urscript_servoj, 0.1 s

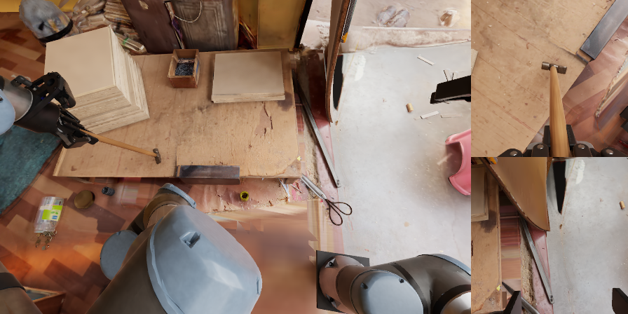R joints -71 -54 -112 -78 81 17, 379 -363 544, 46 -1 -89, 0 -100 1, 87. L joints -28 -60 -117 -95 82 109, 277 460 413, 10 -11 -99, -73 -68 1, 18. Camera 81 -2 886, 36 11 -92, 14 -99 -7
servoj([-1.2420, -0.9502, -1.9497, -1.3588, 1.4054, 0.2890]) # right
rq_move(1) # right
servoj([-0.4961, -1.0525, -2.0483, -1.6617, 1.4315, 1.8970]) # left
rq_move(204) # left

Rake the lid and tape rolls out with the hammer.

rq_move(0) # right
servoj([-0.8820, -1.1746, -2.0008, -1.5436, 1.4211, 1.5891]) # left
rq_move(255) # left
